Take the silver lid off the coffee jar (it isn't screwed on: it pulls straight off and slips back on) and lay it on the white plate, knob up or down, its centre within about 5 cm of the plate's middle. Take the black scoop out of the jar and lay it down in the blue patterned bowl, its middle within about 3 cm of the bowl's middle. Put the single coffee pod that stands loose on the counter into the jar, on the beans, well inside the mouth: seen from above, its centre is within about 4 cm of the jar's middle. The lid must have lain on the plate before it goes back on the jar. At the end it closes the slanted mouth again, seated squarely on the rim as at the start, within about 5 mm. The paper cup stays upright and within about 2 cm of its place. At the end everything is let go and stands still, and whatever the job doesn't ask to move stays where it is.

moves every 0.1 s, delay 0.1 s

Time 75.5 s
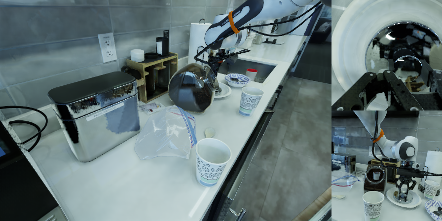C533 R568596458500600500450500413042e610486354

R500501500500500500460
R500493500500500500460
R500486500
R503467500
R505450498501500501490
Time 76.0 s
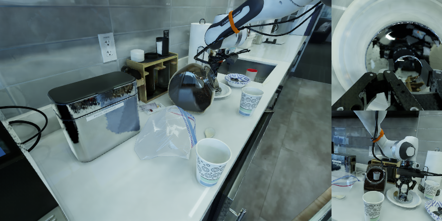C533 R568594458500600500450500413042e610484353

R518437493502499505490
R530431487503499508490
R546432476505498513490
R557434466507497516490
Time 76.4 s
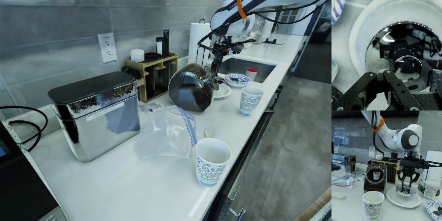C533 R572579459495600503451500413042e614477348

R553436452510497521490
R545437439512496524490
R519443423513496525490
R498449413514496525490
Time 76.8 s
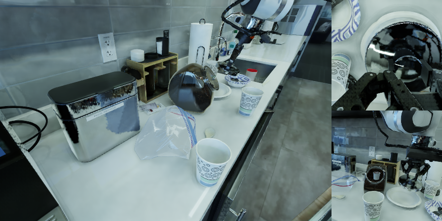C533 R588558449469594513453497412042e627460329

R474460409514496522490
R460470409513496519490
R455480417512497516490
R455485426511497513490
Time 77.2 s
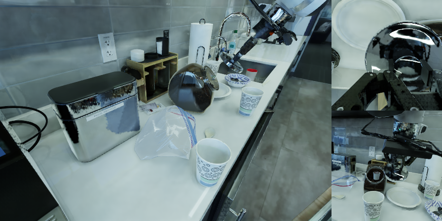C533 R577548425446581522457496410042e635452305

R461492442509498510490
R466497455508499508490
R472504473506499505490
R475511486505499502490
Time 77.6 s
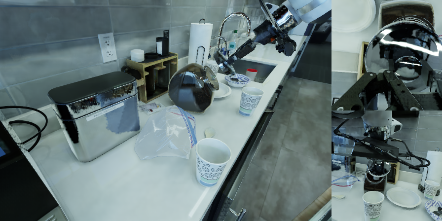C533 R565547410436573526459497409042e638451294

R480513497503499500490
R482515504
R486513507
R488510509
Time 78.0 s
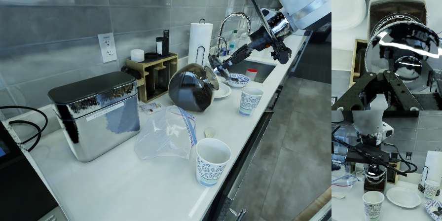C533 R561551408435571527459498409042e637451294

R489504509
R490500509
R491498508
R492497508
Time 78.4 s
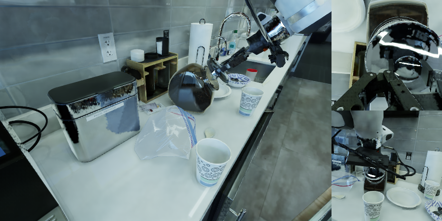C533 R561553408436572527459498409042e636451296

R492497507
R492498507
R493499506
R496500505
